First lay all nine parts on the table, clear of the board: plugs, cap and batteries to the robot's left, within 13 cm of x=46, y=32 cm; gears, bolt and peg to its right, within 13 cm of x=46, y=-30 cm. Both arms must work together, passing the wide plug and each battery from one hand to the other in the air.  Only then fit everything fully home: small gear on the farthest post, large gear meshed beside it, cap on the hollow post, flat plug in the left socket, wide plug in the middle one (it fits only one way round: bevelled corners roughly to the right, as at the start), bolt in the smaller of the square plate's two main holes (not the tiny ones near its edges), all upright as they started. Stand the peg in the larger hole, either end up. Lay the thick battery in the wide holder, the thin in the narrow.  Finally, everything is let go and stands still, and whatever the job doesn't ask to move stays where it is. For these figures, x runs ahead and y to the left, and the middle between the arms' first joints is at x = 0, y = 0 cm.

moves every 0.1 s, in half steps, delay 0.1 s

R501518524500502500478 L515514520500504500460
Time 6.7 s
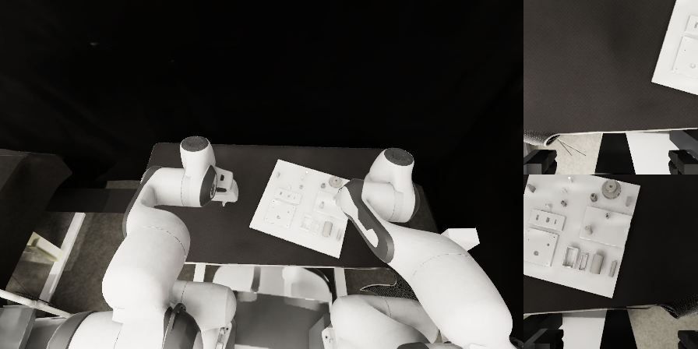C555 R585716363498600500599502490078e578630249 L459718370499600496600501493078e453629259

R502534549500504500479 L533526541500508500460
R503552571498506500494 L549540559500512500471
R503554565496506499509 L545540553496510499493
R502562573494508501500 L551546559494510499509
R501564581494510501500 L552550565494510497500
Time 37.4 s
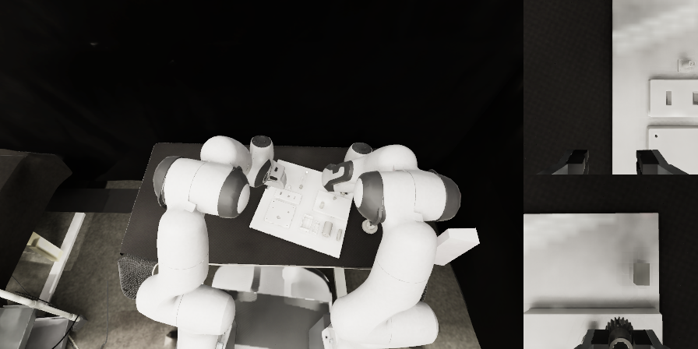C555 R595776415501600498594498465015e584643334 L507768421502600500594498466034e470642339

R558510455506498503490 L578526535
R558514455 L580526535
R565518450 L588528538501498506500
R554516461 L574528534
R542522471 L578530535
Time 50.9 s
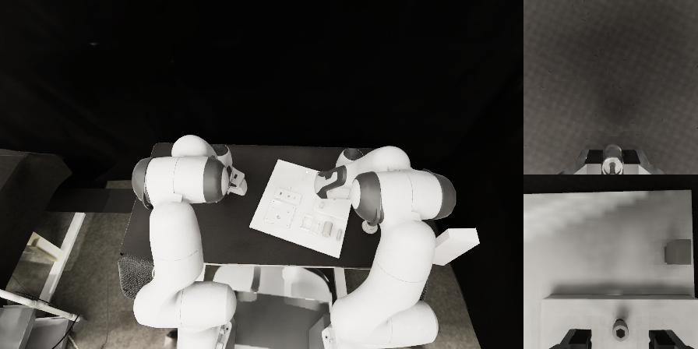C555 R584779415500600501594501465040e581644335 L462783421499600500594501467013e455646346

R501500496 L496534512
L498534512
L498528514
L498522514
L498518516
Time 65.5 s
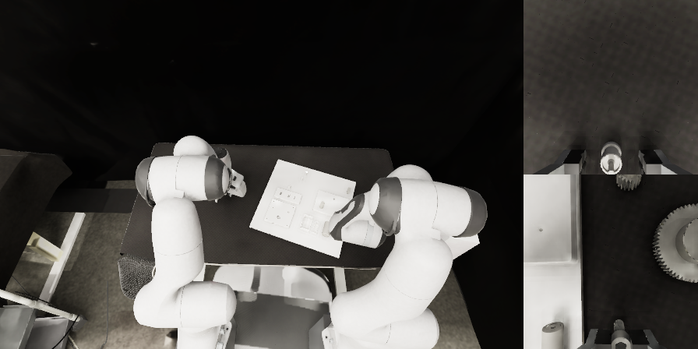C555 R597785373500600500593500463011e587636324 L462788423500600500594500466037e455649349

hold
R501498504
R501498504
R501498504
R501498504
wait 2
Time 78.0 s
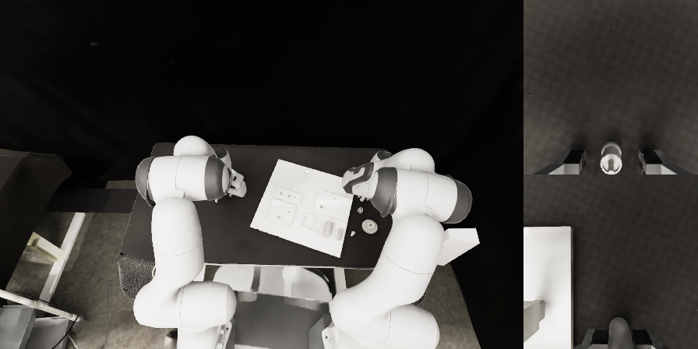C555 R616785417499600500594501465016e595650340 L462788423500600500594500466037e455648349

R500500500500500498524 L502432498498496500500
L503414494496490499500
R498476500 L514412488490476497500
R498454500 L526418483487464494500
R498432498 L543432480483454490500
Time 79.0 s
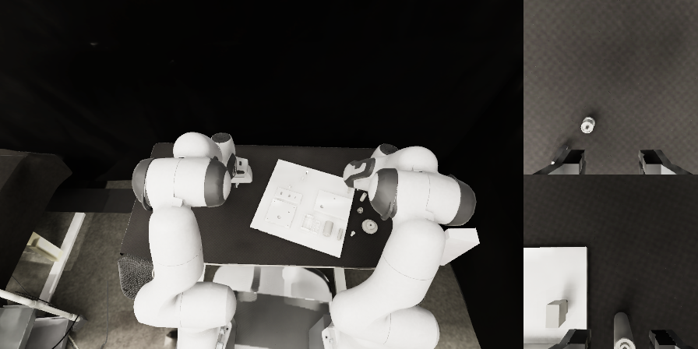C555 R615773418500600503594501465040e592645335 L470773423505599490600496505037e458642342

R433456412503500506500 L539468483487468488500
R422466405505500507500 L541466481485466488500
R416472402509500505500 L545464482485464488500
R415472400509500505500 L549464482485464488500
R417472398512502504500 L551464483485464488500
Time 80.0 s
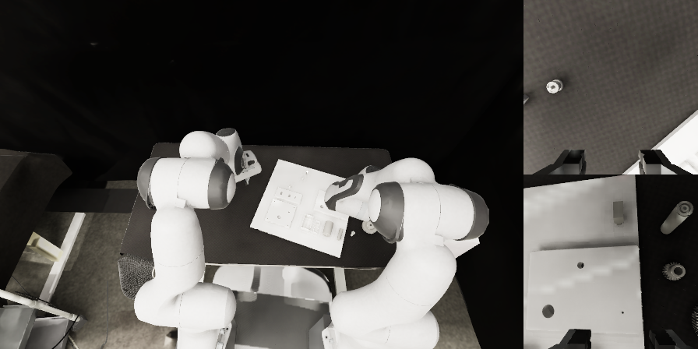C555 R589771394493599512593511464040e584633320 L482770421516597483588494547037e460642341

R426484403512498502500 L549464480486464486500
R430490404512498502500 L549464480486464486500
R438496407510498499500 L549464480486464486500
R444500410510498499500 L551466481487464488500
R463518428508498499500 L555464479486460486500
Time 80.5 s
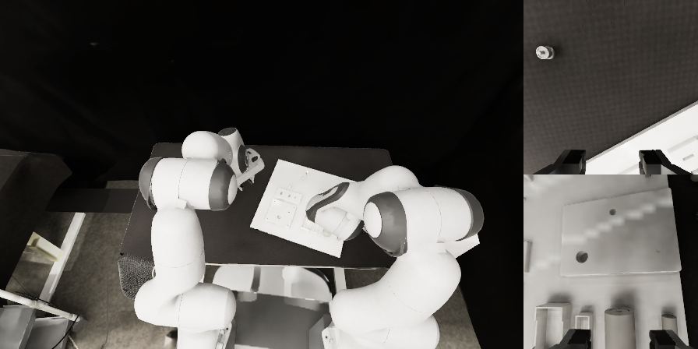C555 R573772380490598519592517464040e582631317 L489768420524595481575494566037e462641341

R479538445506498499500 L561464478484454486500
R495540465 L566464475482450483500
R501538480 L566464473482450485500
R501526490 L567466471484454486500
R500510498 L561468468486462486500
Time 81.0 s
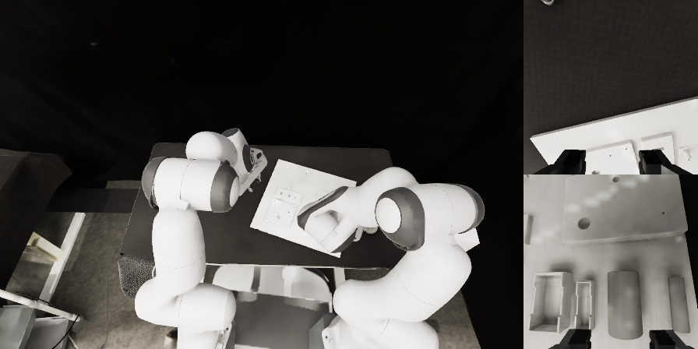C555 R570777373491597521592516464040e588634321 L498766418533593482552498586037e463641340

L551470468489470488500
R499494504e516502500 L543472467493482489500
R502496500e516502500 L535474468497490492500
L530476470499494492500
L528476470501496494500
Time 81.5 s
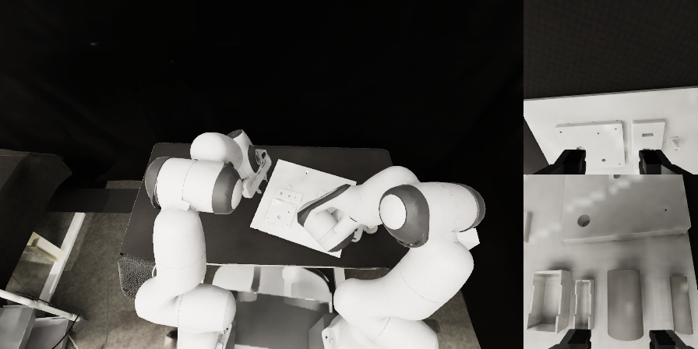C555 R570777374490597522592517465040e590635322 L505765416537591481542502591037e465641339

R500506498 L528476471501496494500
R498504498 L528476471501496494500
R496502499 L526476471501496492500
L522476475503496492500
L515478476503496492500
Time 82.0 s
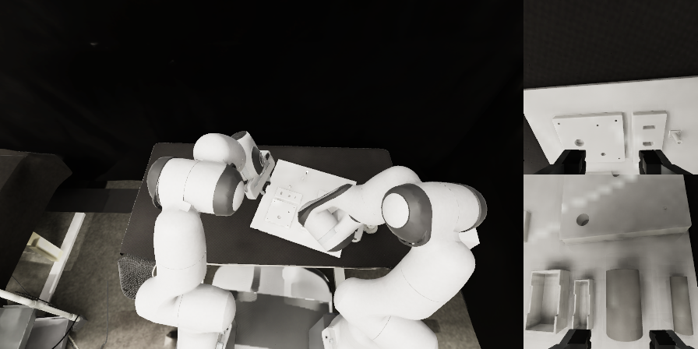C555 R570777374490597522592518465040e591635323 L509765415538591481542502591037e466641339

L509478477501498494500
L507476479501498494500
L507476481501498494500
L507476481501498494500
L507478481501498494500
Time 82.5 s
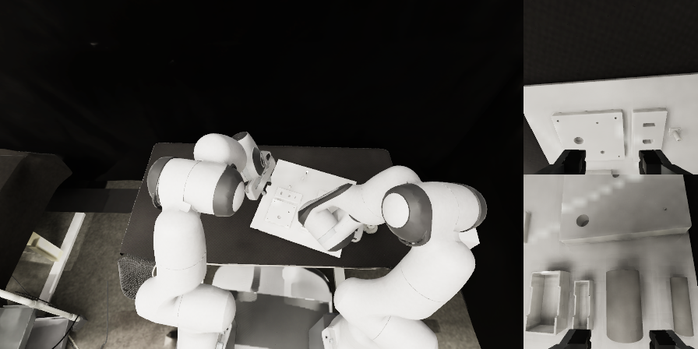C555 R570777374490597522592518465040e591636323 L510764414538591482540501591037e466640338

L504484484
L501492490
hold
L500504502
L499506506
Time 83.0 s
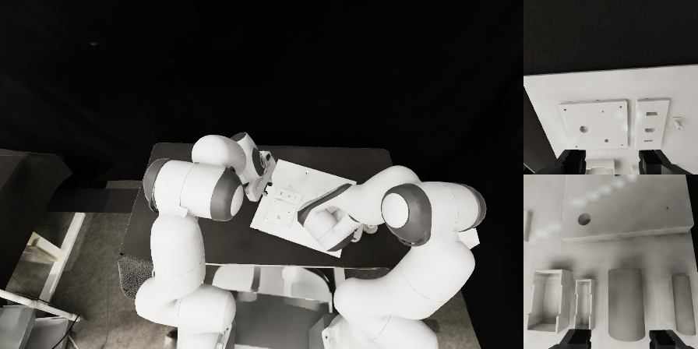C555 R570777374490597522592518465040e591636323 L510762411540590483540500592037e466638335

L499506506
R504500501 L499506506
L499506506
L499506506
L499506506
L499506506
L501506506
L501506506
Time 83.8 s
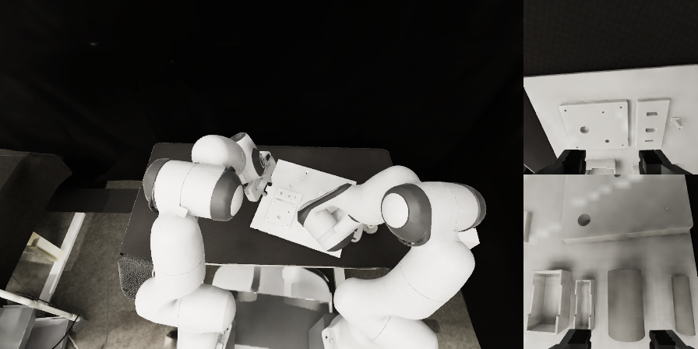C555 R570777374490597522592517465040e591636323 L510762411540590482540500592037e465638335

L503504506
L503502506
L503500504
hold
hold
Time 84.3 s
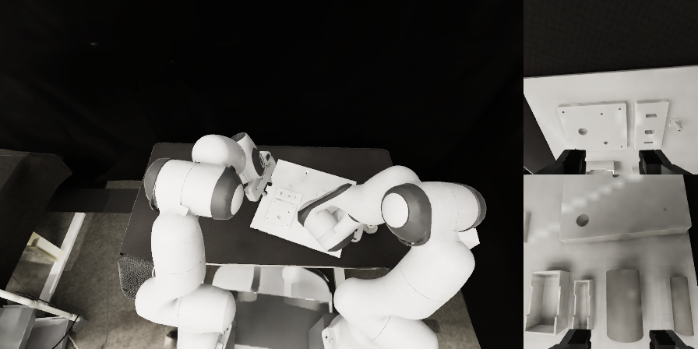C555 R570777374490597522592517465040e591636323 L510763412540590482540500592037e466638336

hold
hold
hold
R500512500500498500512 L500498498500500500519
R500522502500498500512 L500498498500500500519
R500530502500498500509 L500498498500500500513
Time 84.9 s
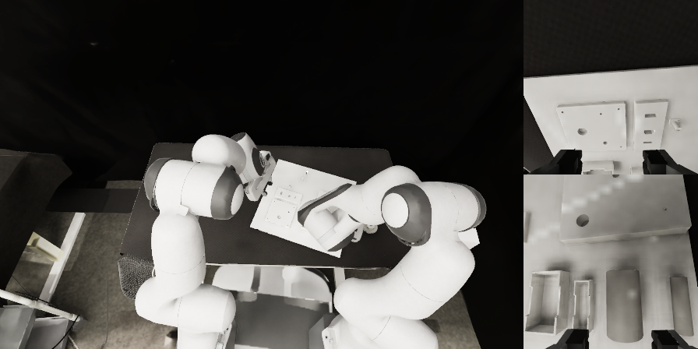C555 R571777374491597522592517465051e592636324 L510763412540590482540500592057e466638336

R498536502
R496540503
R495540505
R495536507
R495532507
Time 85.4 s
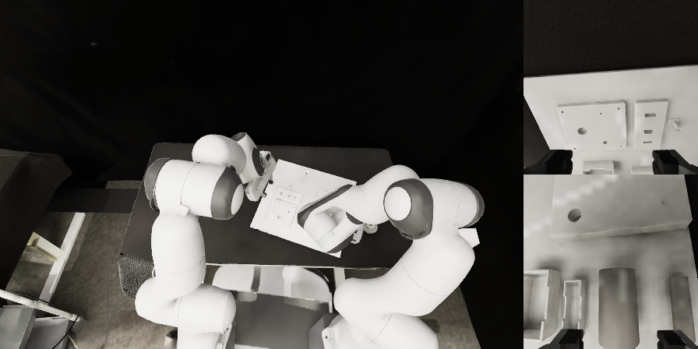C555 R571781373491597522592516465051e595640328 L510763412540590482540500592057e466638336

R495528507
R493522505
R493520505
R493516505
R495514505
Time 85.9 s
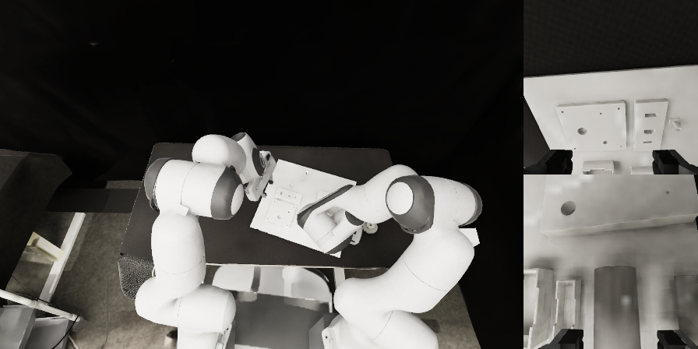C555 R571784373491597521592516464051e597642331 L510763412540590482540500592057e466638336

R495512505
R495510505
R495510505
R495510505
R495510505
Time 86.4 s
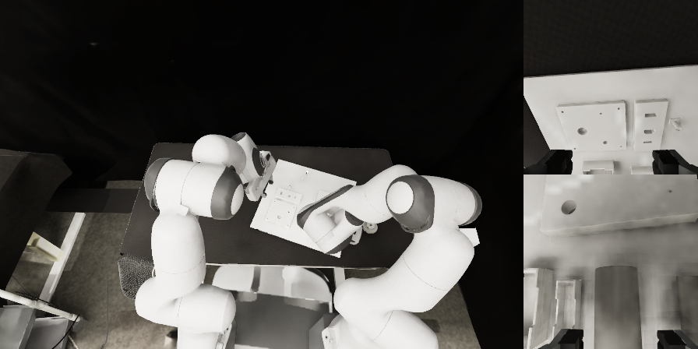C555 R571784374491597522592516465051e598643332 L510763412540590482540500592057e466638336

R497508504
R500506502
hold
hold
R504496501
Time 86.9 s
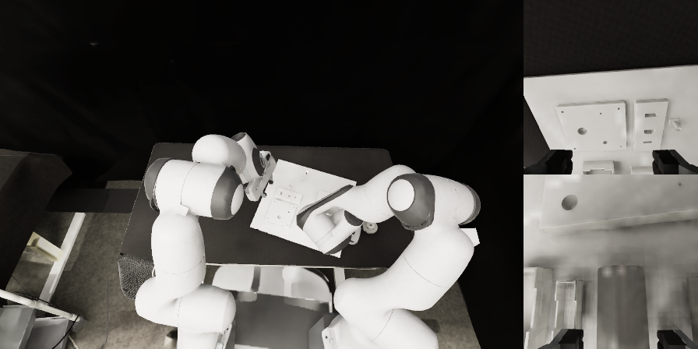C555 R570786374490597522592517466051e599645333 L510763412540590482540500592057e466638336

R504496501
R504496501
R502496498
R500496498
R498496498
R498496498
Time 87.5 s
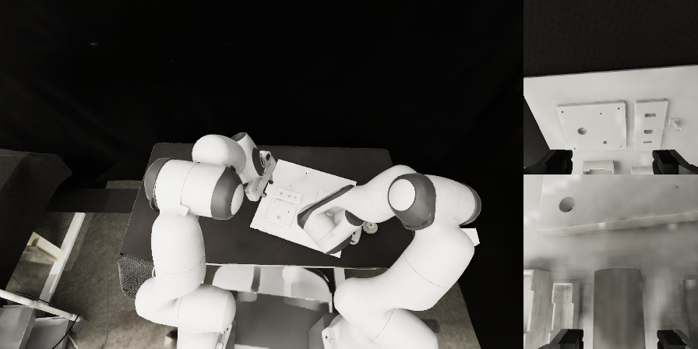C555 R571786374490597522592517466051e600645333 L510762412540590483540500592057e466638336

R496496497
R496496497
R498496498
R498496498
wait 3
R503498496500500500460
R503498496500500500460
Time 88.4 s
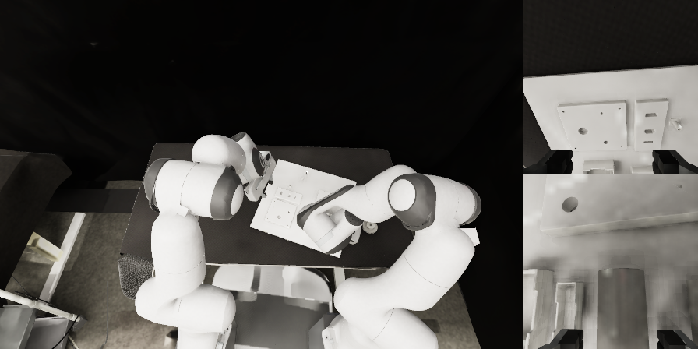C555 R570785375490597522592517466038e600645333 L510762412540590483540500592057e465638335

R503498496500500500462
R500498498500498500468
R500498500500498500468
R500498500500498500468
hold
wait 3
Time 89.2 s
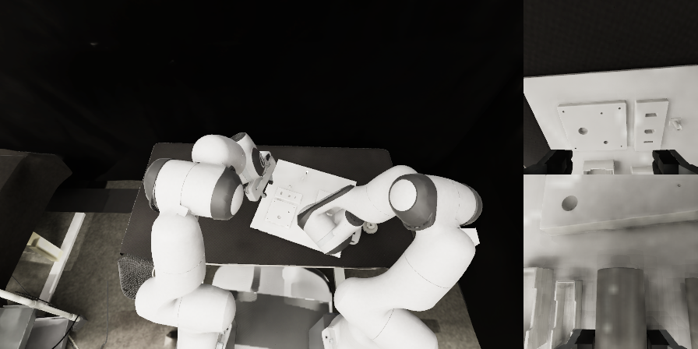C555 R570785374489597522592518466032e599644332 L510762412540590483540500592057e465638335

R500476502
R500454502
R496436503502494498490
R493422505504488497490
R482428514509476495490
R471438520511466495490
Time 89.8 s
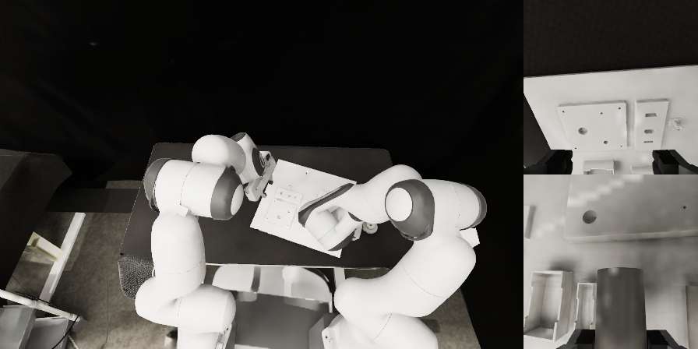C555 R568777376487597522595519474032e593637324 L510762412540590483540500592057e465638335

R460456527513458496490
R453470534512454498490
R448482539512450498490
R445486545512450500490
R443488551512450500490
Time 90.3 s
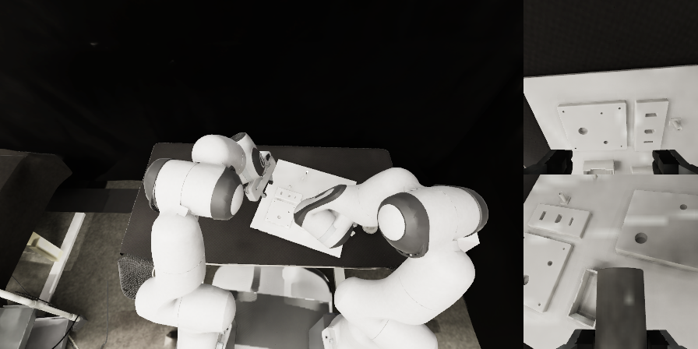C555 R561770380483595525599516505032e586632317 L510762412540590483540500592057e465638335

R436486556514450502490
R432488557514450502490
R430492557514450502490
R428494559514450504490
R428498559514452504490
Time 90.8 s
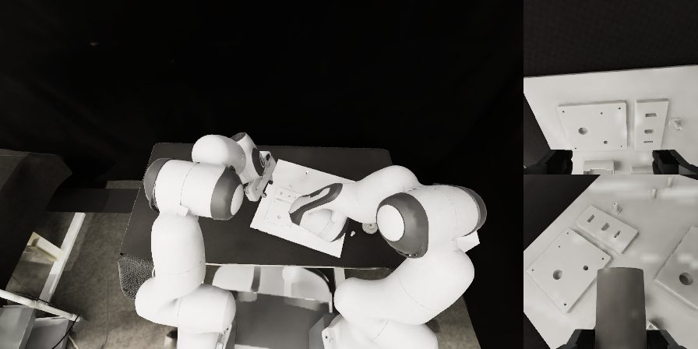C555 R552767387477594525592512538032e586632317 L510762412540590483540500592057e465638335

R429504561512452504490
R429508561511452506490
R427512561511450506490
R427514563511450508490
R427516563511452508490
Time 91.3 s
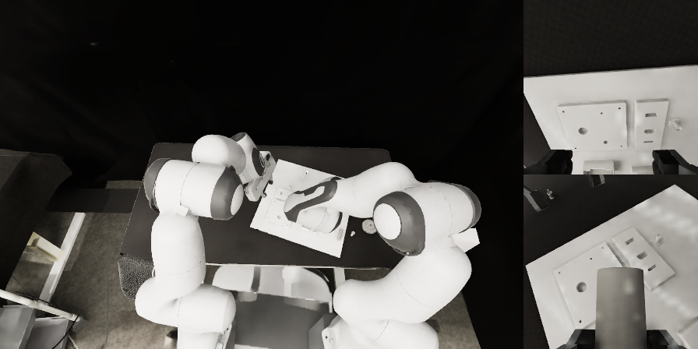C555 R541764394471593524574506567032e585633320 L510762412540590483540500592057e465638335

R425518563511452508490
R425520563511452508490
R423520562509450507490
R424522558507460507490
R428522555505472507490
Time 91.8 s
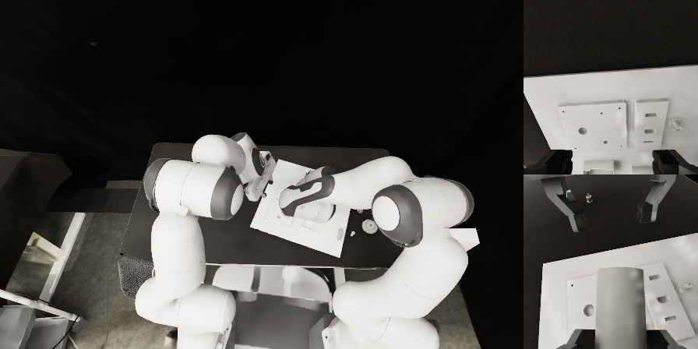C555 R531763400465592519548500588032e585636325 L510762412540590483540500592057e465638335

R435524548505482509490
R451524538503490508490
R457526535501494508490
R463526533499498506490
R465526534499500506490
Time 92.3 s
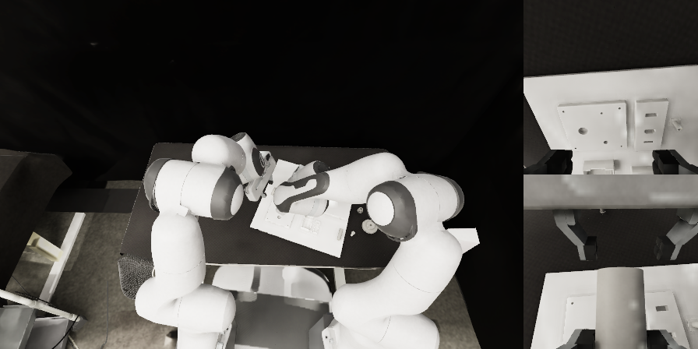C555 R524763404462591518540499591032e584638328 L510762412540590483540500592057e466638335

R463524533499502506490
R462524531499502506490
R462524531497504508490
R462526529497504508490
R468526528497506508490
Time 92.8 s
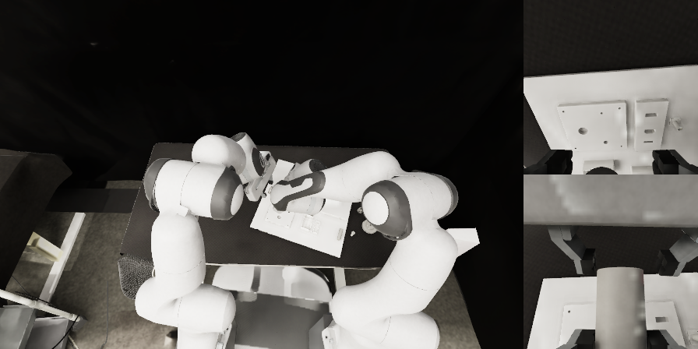C555 R521762406462591518538498592032e582639329 L510762412540590483540500592057e466638335

R472526525497506508490
R477526523497506506490
R479526521497506506490
R481526522497506506490
R479524521497508506490
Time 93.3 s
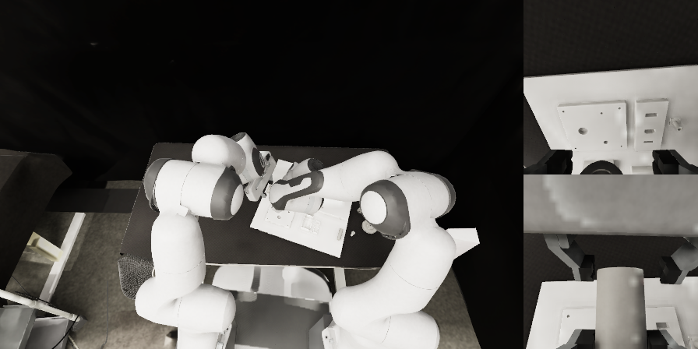C555 R520763407462591518538498592032e581640331 L510762412540590483540500592057e466638335

R481524518497506506490
R484524512497504506490
R491520505
R498512502
hold
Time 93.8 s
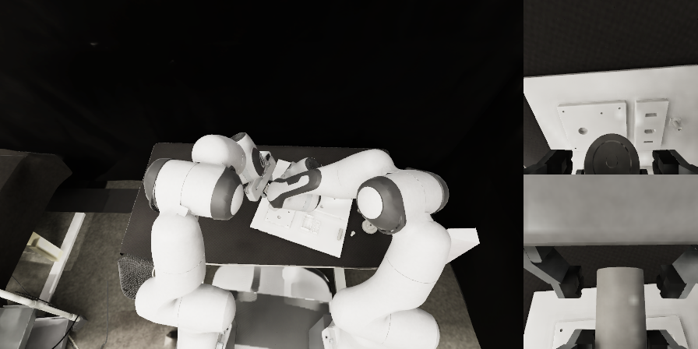C555 R517766409460590517541501591032e581643334 L510762412540590483540500592057e466638335

R502494498
R504490497
R504490497
R505490495
R505490495
R503492494
R505492495
R505492495
R505494495
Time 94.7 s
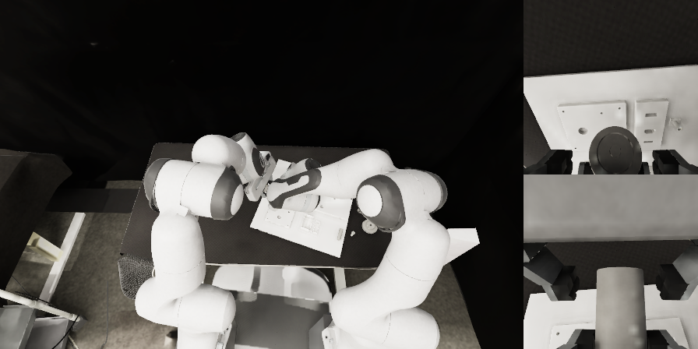C555 R517766410460590518541500591032e582643335 L510762412540590482540500592057e466638335

R505496493
R505498493
R503500492
R503502496
hold
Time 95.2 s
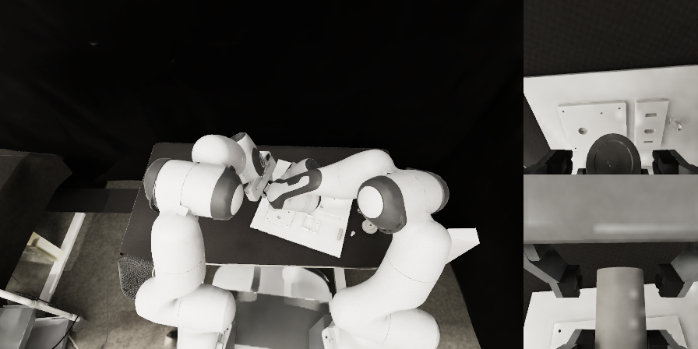C555 R518765409460590518541500591032e582643334 L510762412540590483540500592057e466638335

hold
hold
hold
L500500500500500500460
L500500500500500500460
L500500500500500500460
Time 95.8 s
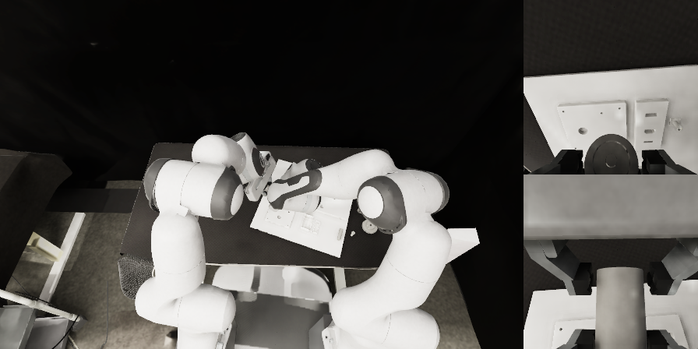C555 R518766409460590518541500591032e582643334 L510762412540590482540500592032e465638335

L500500502500500500468
L500500502500500500468
L500500502500500500468
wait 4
R498500502500500500525
R498500502500500500525
R498500500500500500525
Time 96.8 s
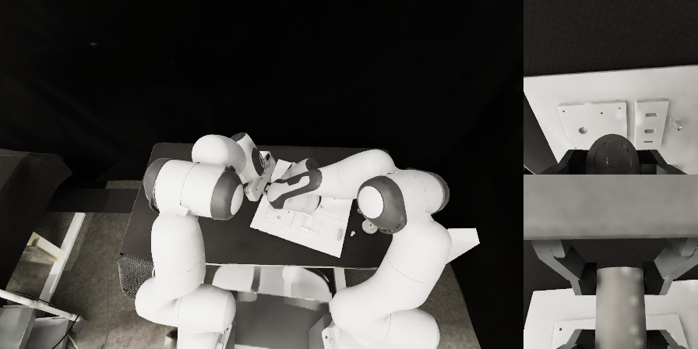C555 R518766409460590517541501591050e582643334 L510762412541590482540500592032e465638335

R498500502500500500506
hold
L500504498
L500504498
L500504498
L500504498
R519494491 L500504498
R539488481 L500504498
R558482472496508499500 L475504509
R574480461490516499500 L449502519
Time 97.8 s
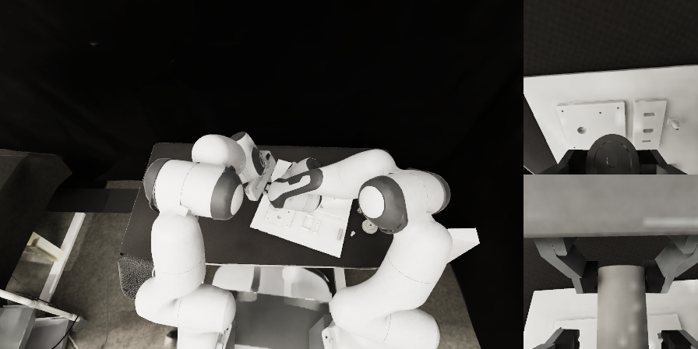C555 R520765409460590517541501591057e583642333 L510762412541590483540500592032e465638336

R575484456484522496500 L421506514498504498490
R565486454480526495500 L402510505497508496490
R555490455479528493500 L394512496497512494490
R537490463484524496500 L422510494499510494490
R537494465485524494500 L426514482499510494490
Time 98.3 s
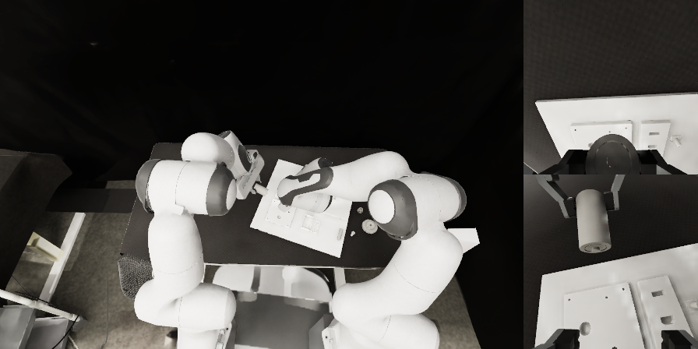C555 R529764404462592512552510585057e585638328 L495763414543588480540501592032e461638336

R543496465485526494500 L429516472497512494490
R549500464481530493500 L420518463497514494490
R544500470485526494500 L430514468499512494490
R544498470485526492500 L424514468499512494490
R543498467485528492500 L422514463497512494490
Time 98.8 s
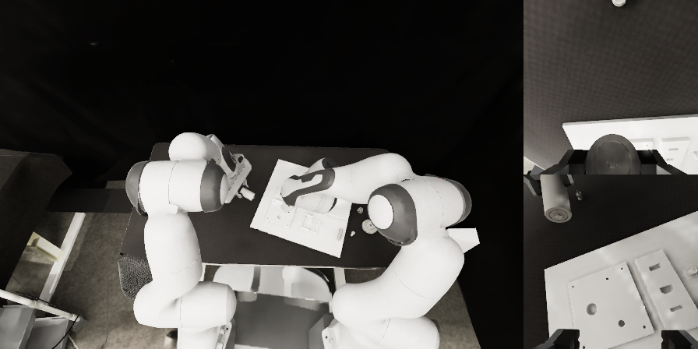C555 R535764400465593508563517576057e584635324 L482766409546586476544501590032e456638337

R545500464483532490500 L415516458497512492490
R537498467485526490500 L428514464499512494490
R539498465487526490500 L422516463499512494490
R539498463487528490500 L420516461497514494490
R546500462485530488500 L413520456497516494490
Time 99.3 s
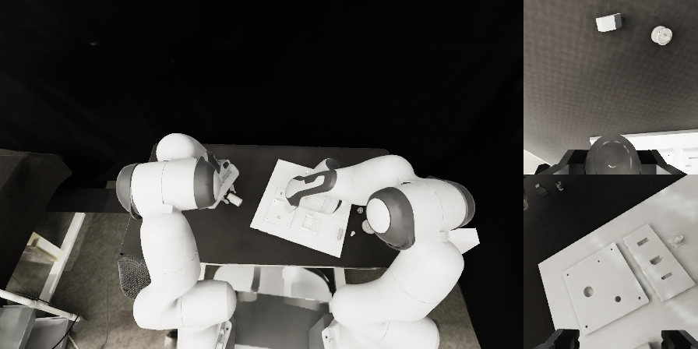C555 R541765397470595504574521564057e583633321 L469768404550582473547500588032e451638337

R539500465487526490500 L426518464497514496490
R541502465487526488500 L424522462497514496490
R543502463490528487500 L423526459497514496490
R548504460488530486500 L415530456497516494490
R541502463490524487500 L426526462497514496490
